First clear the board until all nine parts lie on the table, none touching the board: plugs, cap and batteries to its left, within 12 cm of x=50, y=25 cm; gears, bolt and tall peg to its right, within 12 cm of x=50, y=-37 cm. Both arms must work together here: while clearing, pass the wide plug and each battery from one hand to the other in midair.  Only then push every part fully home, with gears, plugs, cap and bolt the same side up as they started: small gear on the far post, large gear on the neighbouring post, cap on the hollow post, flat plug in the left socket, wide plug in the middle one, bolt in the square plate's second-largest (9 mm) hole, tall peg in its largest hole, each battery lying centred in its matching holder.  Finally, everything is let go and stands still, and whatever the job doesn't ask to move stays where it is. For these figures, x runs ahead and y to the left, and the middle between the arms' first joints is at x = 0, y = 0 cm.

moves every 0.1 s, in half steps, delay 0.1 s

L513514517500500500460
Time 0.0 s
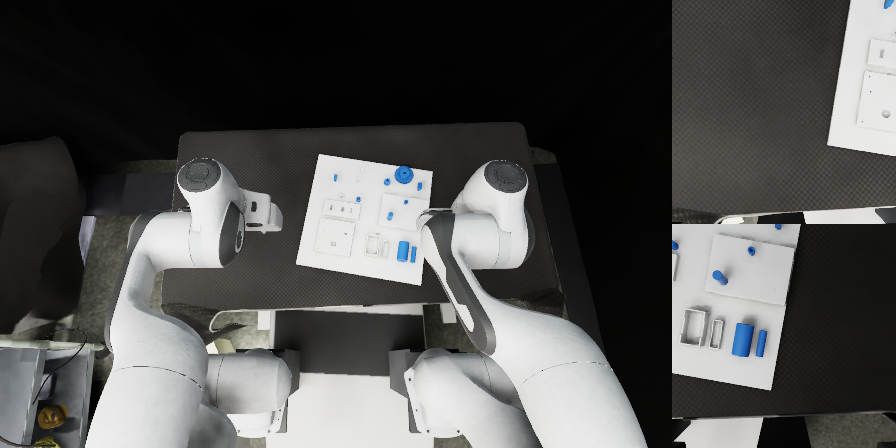C571 R570718320500600497600500498078e569631206 L446715324501600500600499497079e443631208

L526530532500500500460
L551556559500502500469
L573580580498504500490
L588598597496504500508
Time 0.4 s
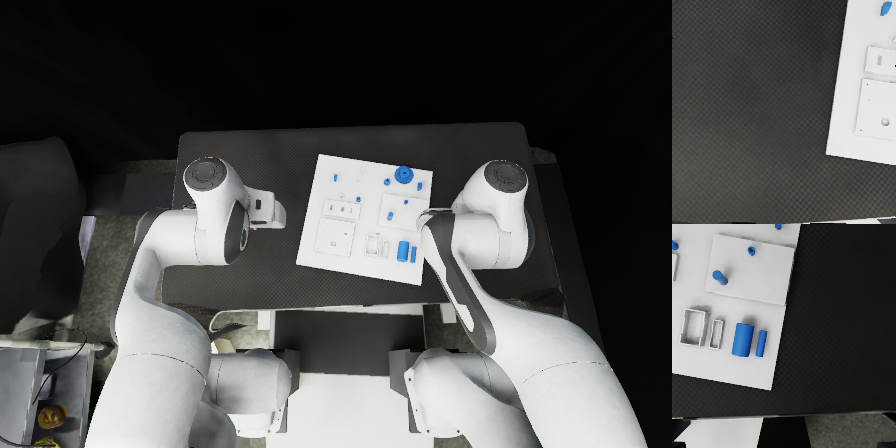C571 R570718320500600497600500498078e569631206 L449718328501600502600499495025e443630214

L594606606492506500500
L594608612492506500500
L594608614492504500500
L593608616494504500500
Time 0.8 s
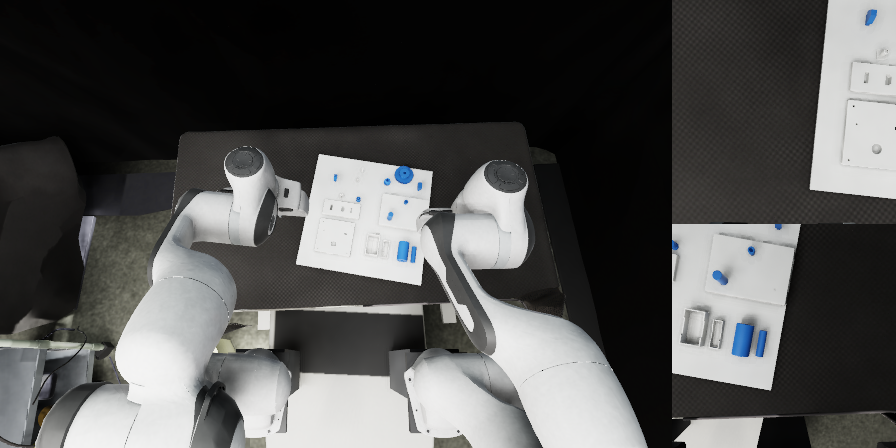C571 R570718320500600497600500498078e569631206 L461731341500600502600500490029e445625235

L593608616494504500500
R489520511500500500460 L591610616496504500500
R479540525500502500460 L589610615496506502500
R459578546500506500473 L587610615496506502500
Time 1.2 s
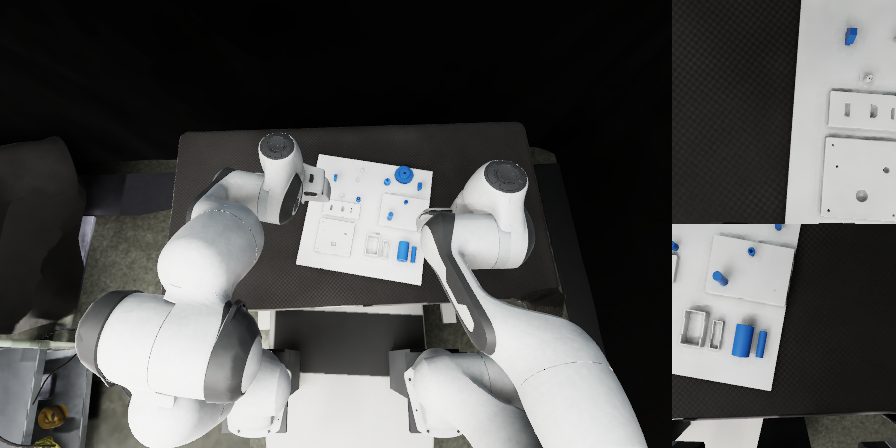C571 R569718320500600498600500498052e569631208 L474745355501600501599499487029e449627261

R442612563500510500495 L589610615498506502500
R430636572498512500511 L589610617498506502500
R425648578496514502500 L591612618498506502500
R425650580494516502500 L588608613498506502500
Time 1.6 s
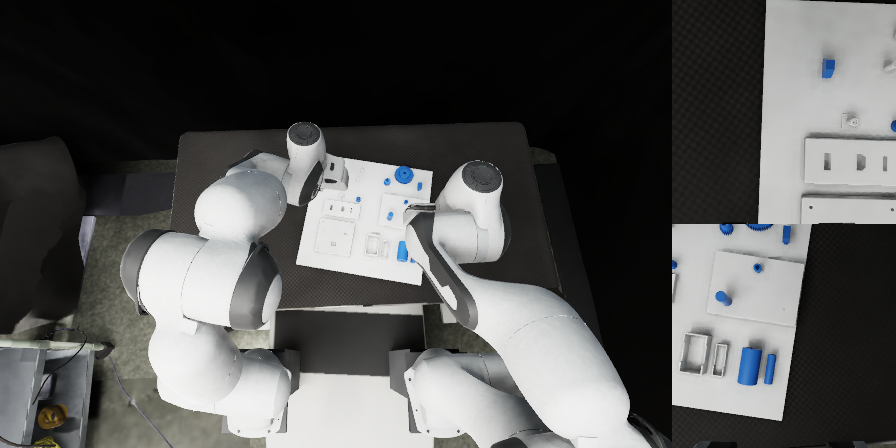C571 R563730328501600501600499495036e568627221 L486759370501600500599499483029e454636282

R425648584494516504500 L584606609
R425644590496516504500 L567588592
R423644592496516502500 L550572575
R427640590496516502500 L529548552
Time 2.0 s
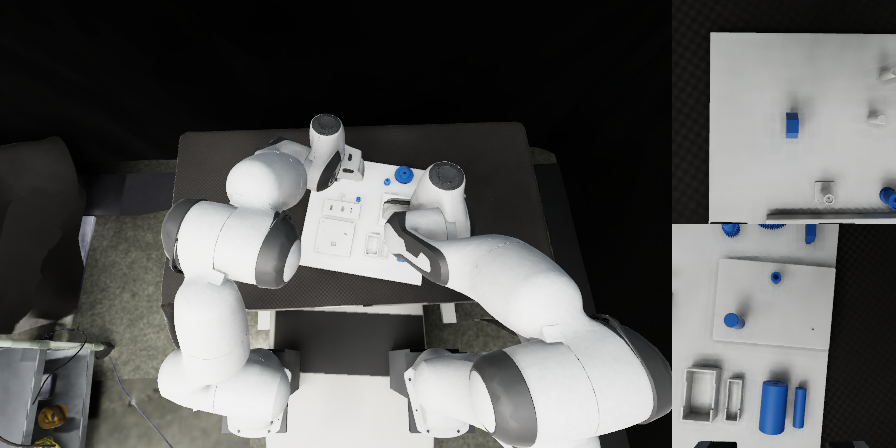C571 R554749339500600501599500488036e566625247 L498771383502600500598498480029e459648297

R429638586498514502500 L512528533
R442616573498510502500 L501514518
R452596559498508500500 L498506508500500506500
R470564540 L496506504498500506500
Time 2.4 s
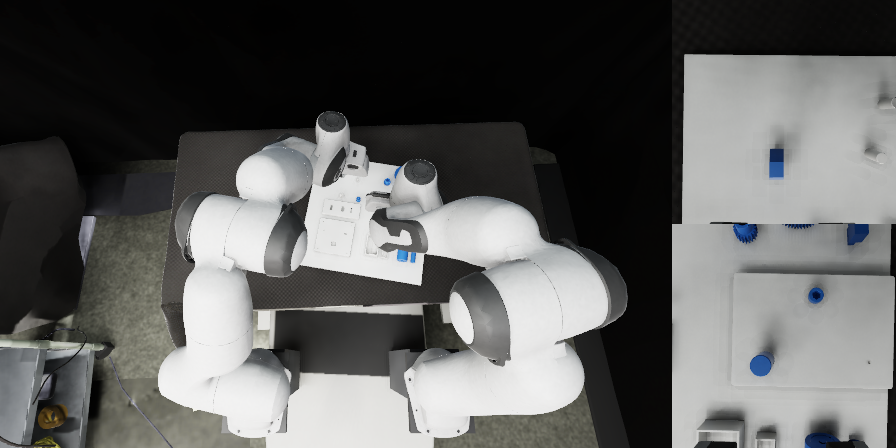C571 R545766349500600501598501483036e564630271 L501775387502600500598498480029e461653302

R483538525 L498506502
R493520516 L500506500
R497510510 L500506500
R498508506 L500504500
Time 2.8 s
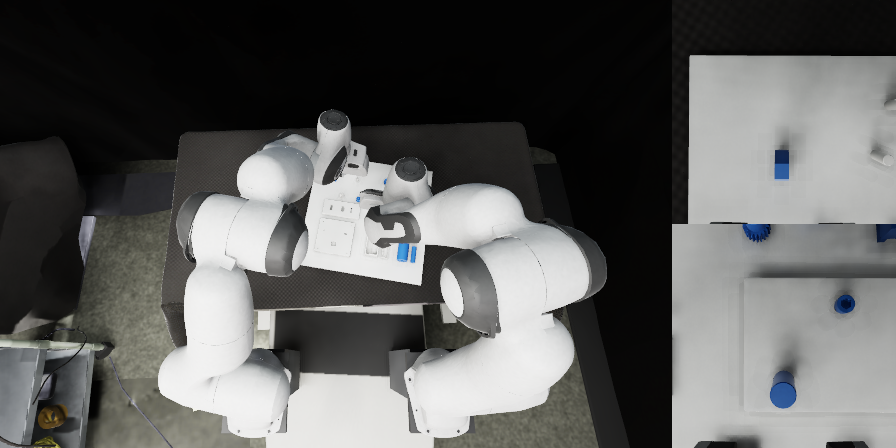C571 R542771352499600500598501481036e563634279 L500776388500600499598500480029e462654302

R498510504
R498510502
R498510502
R500506502
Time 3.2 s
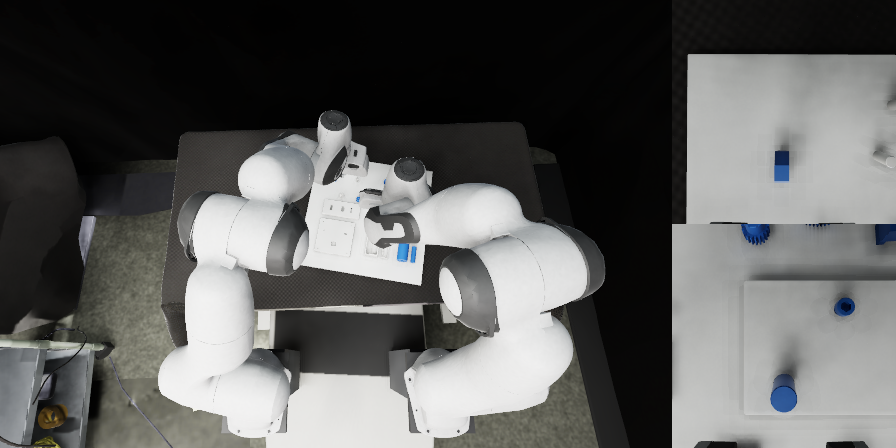C571 R542771353500600500598500481036e563634279 L500776388500600499598500480029e462654303

R500504502
hold
hold
hold
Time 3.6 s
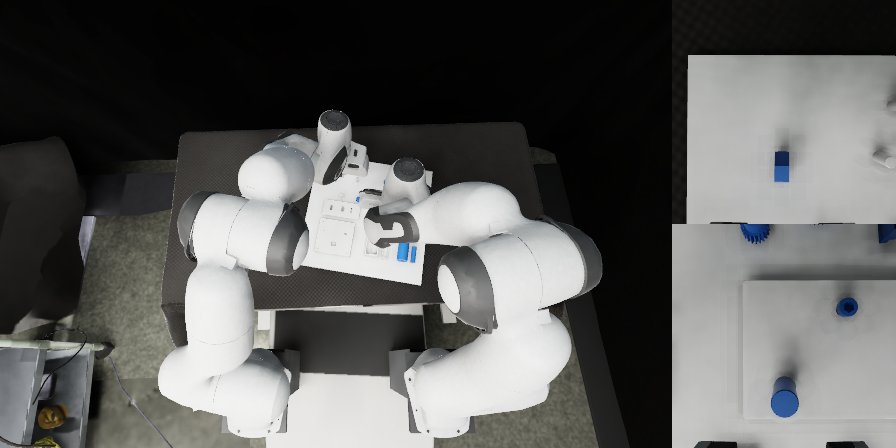C571 R542772353500600500598500480036e563635280 L500776388500600499598500480029e462654303

hold
R500520502 L500520504
R502536506 L502538508
R502544506 L501546510
R502550508 L503550514
R501546510 L505548516
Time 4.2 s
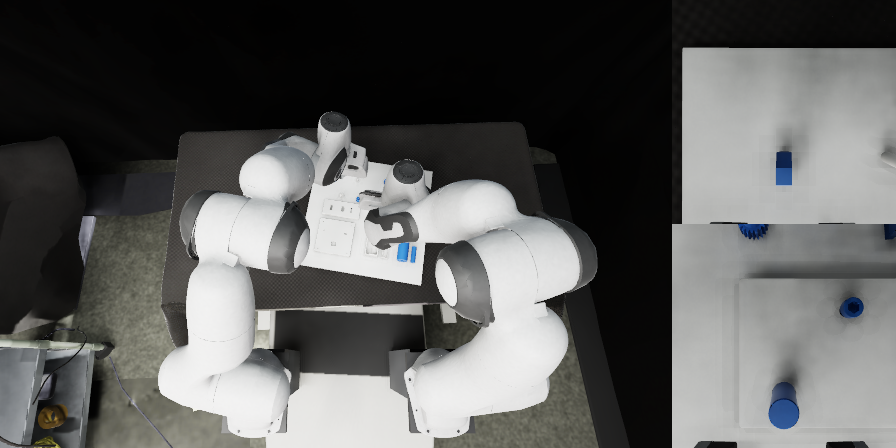C571 R542775353500600501598500481036e562636282 L500779388500600498598500480029e462655304

R499540510 L507542518
R499532510 L507536518506502498500
R500526508 L507530518506502498500
R500518506 L505522514506500498500
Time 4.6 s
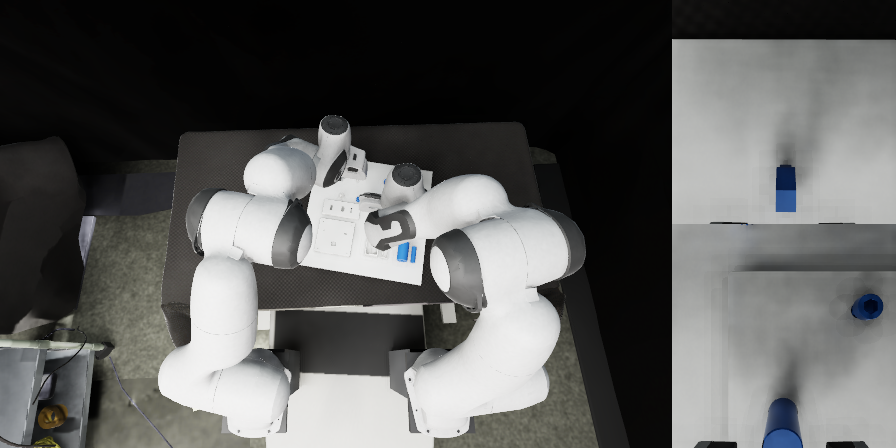C571 R542782354500600500598500481036e562640288 L500785389499600497598500480029e463660307

R500516506 L505522514
R500516506 L505522514
R500518506 L505524514
R500514504 L505520512
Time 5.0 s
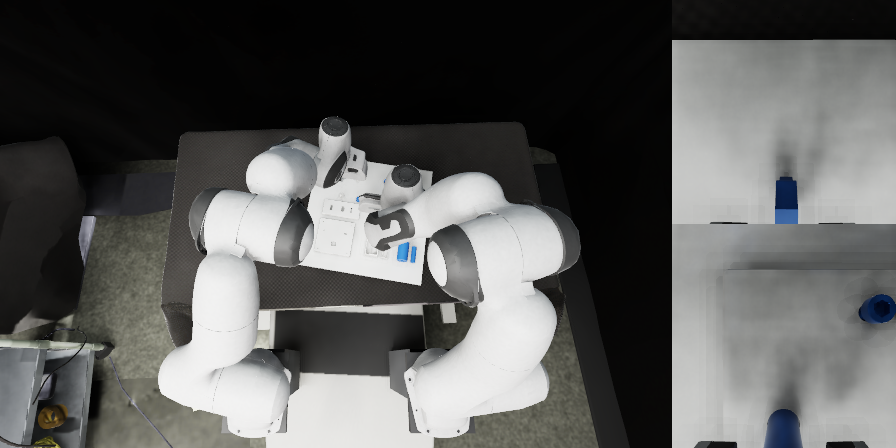C571 R542784355500600500598500481036e561642290 L500787390499600498598500480029e463661308

R500510504 L505516510
R500506502 L505510510
L506508508
L504506506
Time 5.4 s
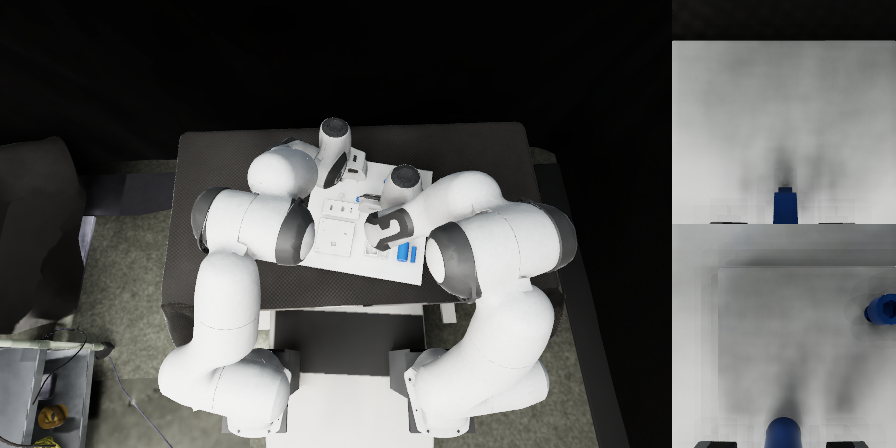C571 R542786355500600500598500481036e561643291 L500789390499600498598500480029e464663309

L502504504
hold
hold
hold
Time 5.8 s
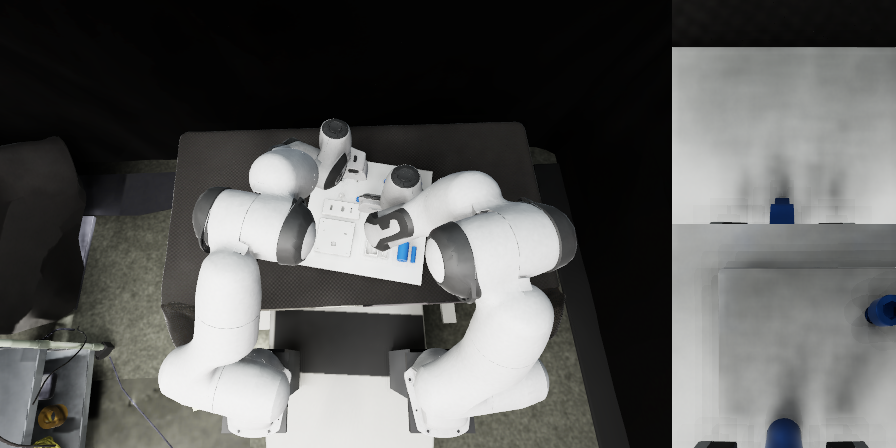C571 R542786355500600500598500481036e561643291 L501789391500600500598500480029e464663309

hold
hold
R500500500500500500464 L500500498500500500472
R500500500500500500464 L500500498500500500472
R500500500500500500480 L500500498500500500486
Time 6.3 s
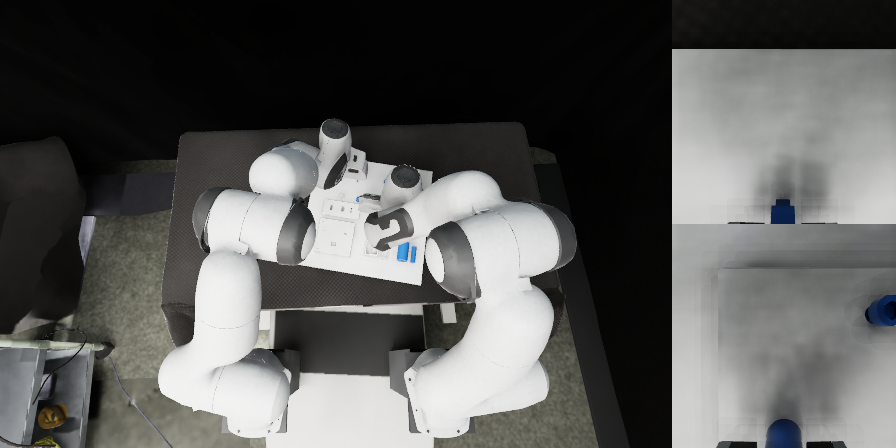C571 R542786355500600500598500480018e561643292 L501789391500600500598500480012e464663309

R500500500500500500484 L500500498500500500492
R500500500500500500484 L500500498500500500492
R500500500500500500484 L498500498500500500492
R500488500 L498482498
R500476500 L498466498
R502458500 L486450495
R504438500 L475436491
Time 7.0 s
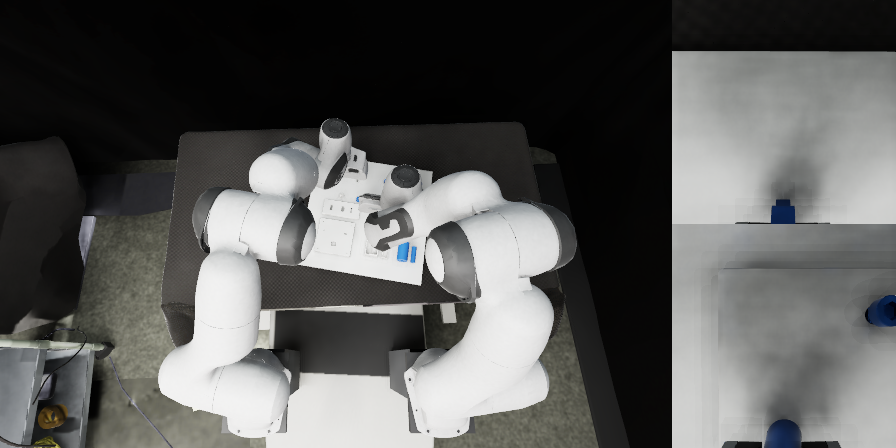C571 R542786355500600500598500480016e561643292 L501789391500600500598500480009e464663309

R518426499 L449442481
R532420498 L426452468
R552432493 L404466456494502502492
R571450484 L395476452494504500492
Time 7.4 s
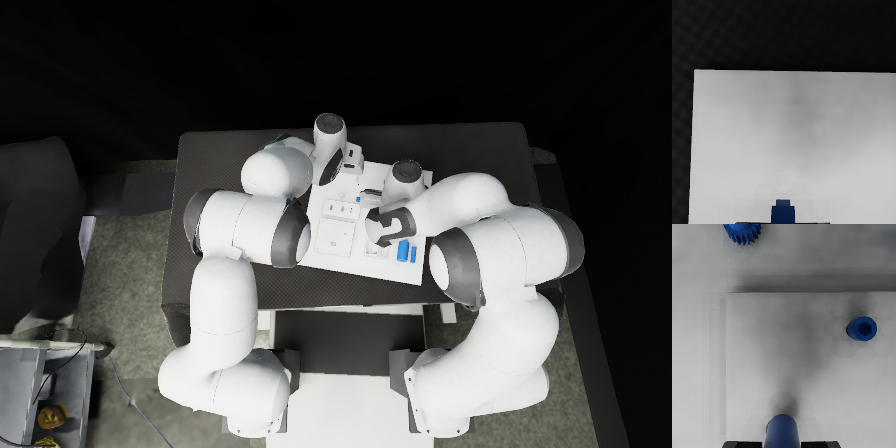C571 R544780357501600502598499480016e562640288 L496783392500600502598501482009e461659307

R580468475 L393482450496506500492
R562480472494496504490 L422484457498506498492
R566484472494496504490 L426484458498506498492
R574484472496496504490 L424484458498506498492
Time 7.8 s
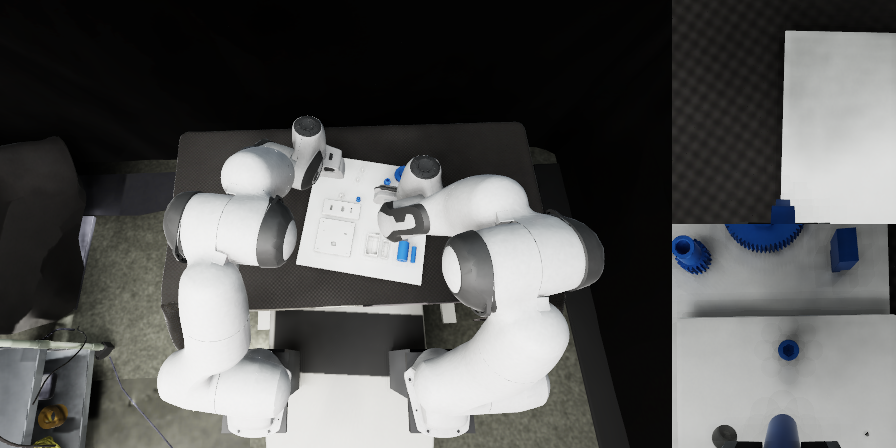C571 R554776358501600502598499479016e566638285 L482782389499600500598501483009e456654304

R588484473 L412484457498506498492
R574484474 L426484462498506498492
R578482474 L422482461500506496492
R580482475 L420482459500506496492
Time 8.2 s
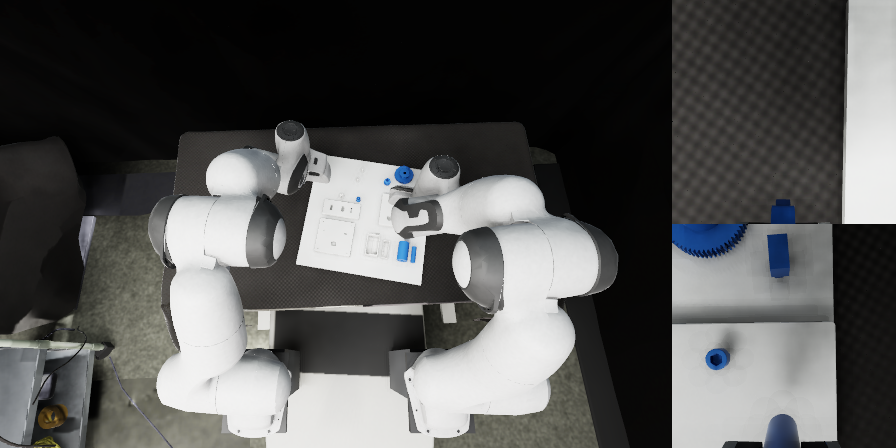C571 R565777357501600501598499479015e570637284 L471782385498600500598502482009e451652303

R590482475 L412484457500504496492
R572484476 L428484462
R576484476 L426484460
R577484476 L424484460498506496492
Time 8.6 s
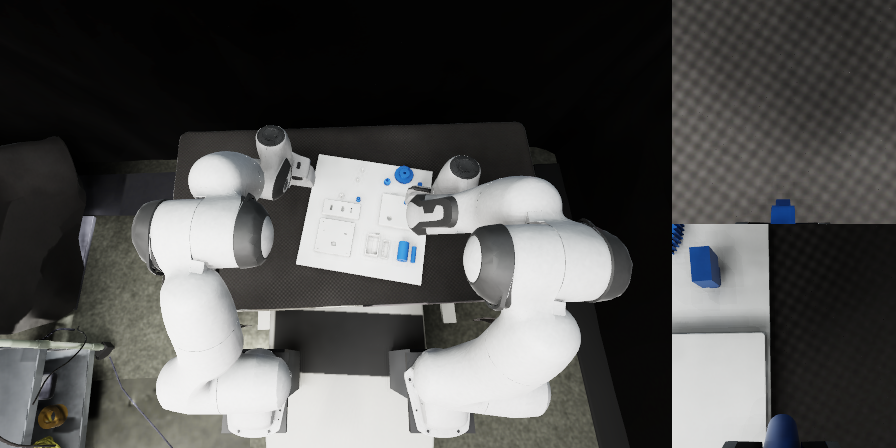C571 R577777356501600501598499479015e574637284 L459782382498600500598502483009e446649301

R588484475 L414484457498506496492
R569484478 L432484464
R573484480 L436484464
R575484482 L440486464
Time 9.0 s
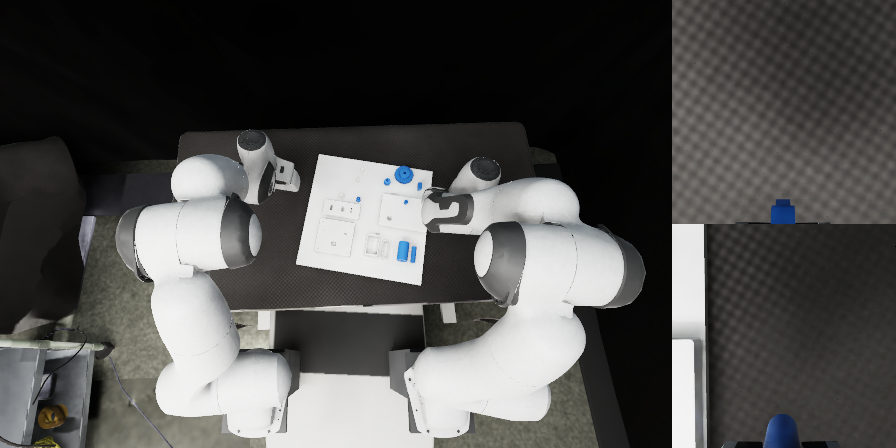C571 R589777355501600501598499479015e578637283 L447782379498600500598502482009e442648299

R575484484 L446488467
R579490487 L446498467
R581498487 L446510469
R569516488 L458526471
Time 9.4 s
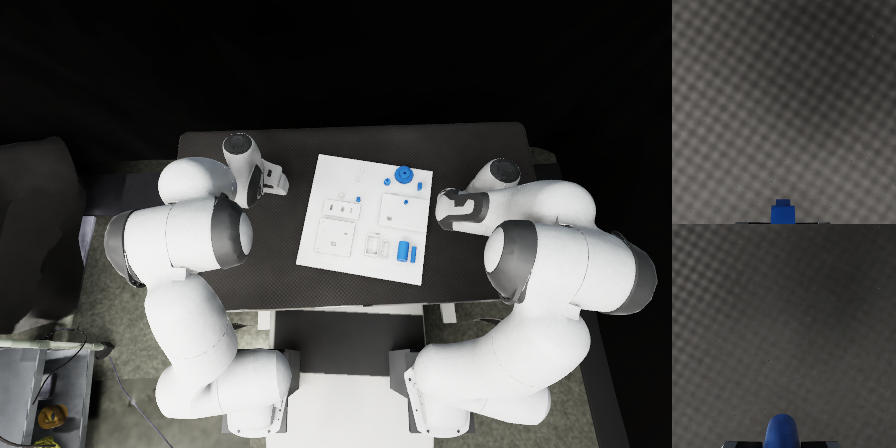C571 R600776354501600501598499479015e582637283 L439782376498600500598502482009e439647299

R555532491496496504490 L471538476
R534534494496496504490 L485536483
R520538499 L495530488
R512538501 L498522492
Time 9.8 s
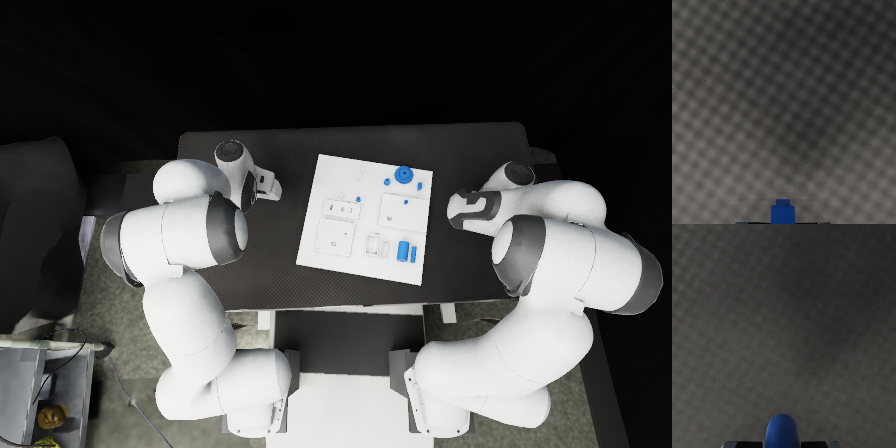C571 R608779352501600500598499479015e585639284 L434787374498600500598502482009e437648300

R510536501 L498514494
R510530501 L496508496
R508524500 L496510498
R508518500 L496512498
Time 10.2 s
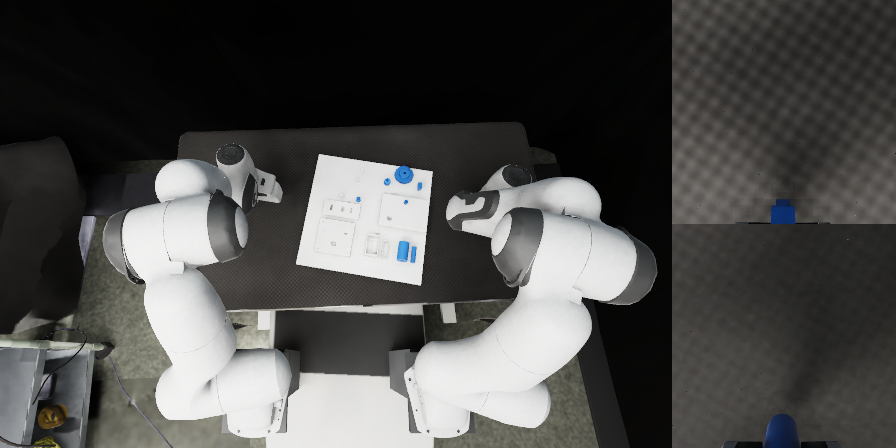C571 R609784352501600499598499479015e586642288 L434789373499600500598501482009e436650301

R506516500 L496516498
R506516498 L496518498
R506516498 L496514500
R506516498 L496510500
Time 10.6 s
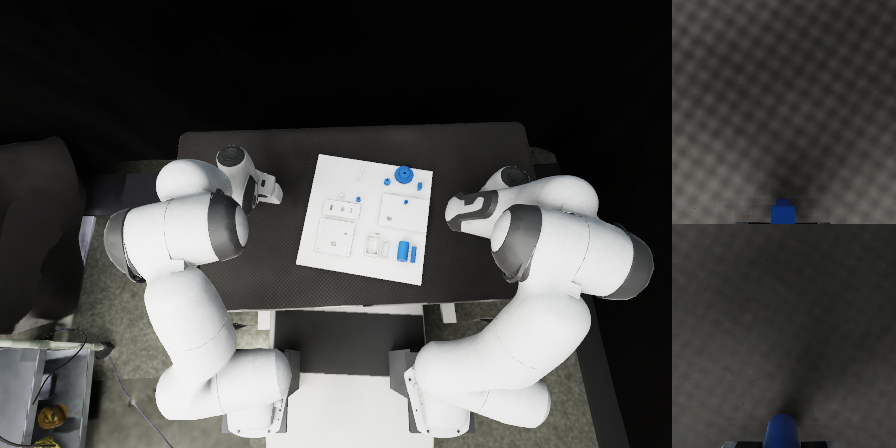C571 R609786353501600499598499479015e587643290 L435790373499600500598501482009e436650302

R506512498 L496506502
R506508498 L496504502
R506508498 L496504502
R506508498 L496504502
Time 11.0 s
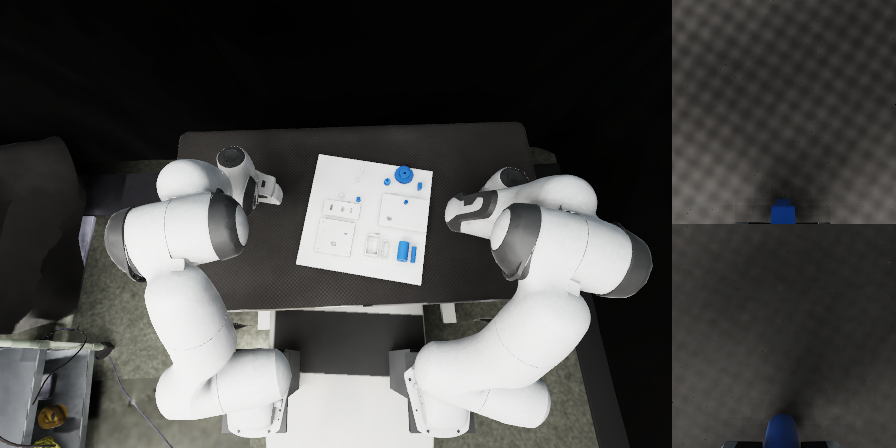C571 R609787353501600500598499480015e587644290 L435791373499600500598501481009e436651302

R506508498 L496504502
R504508496 L496504502
R502508496 L498504500
R498508496
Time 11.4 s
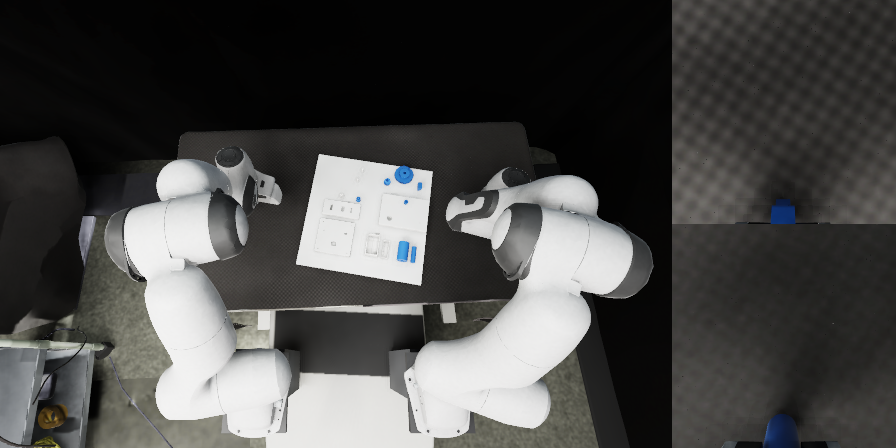C571 R610787353501600500598499481015e588644290 L434791373500600500598500480009e436651302

R498508498
R498508498
R498508498
R498502498
R498496498
R498496498500502502520
R496496498500502502520
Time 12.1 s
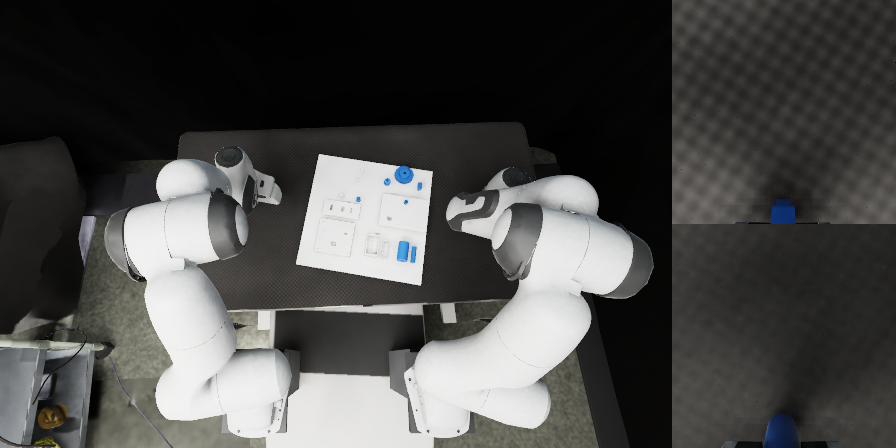C571 R610787353501600500598499481016e588644290 L434791373500600500598500480009e436651302

R496496498500502502520
R494494500
R494490502
R494488504
